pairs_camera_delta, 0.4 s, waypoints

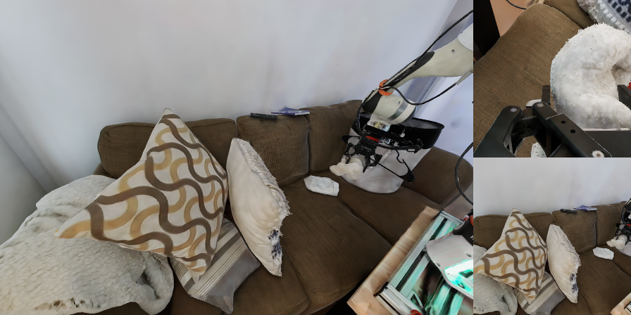R 549 47 796, -49 87 0, -81 -45 37, 69. Camera 791, 6 -82 -56

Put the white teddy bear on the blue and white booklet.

position x=-37 y=-163 z=+29 rotation rx=-2.9 ry=+25.3 rz=+19.9 grip=-40
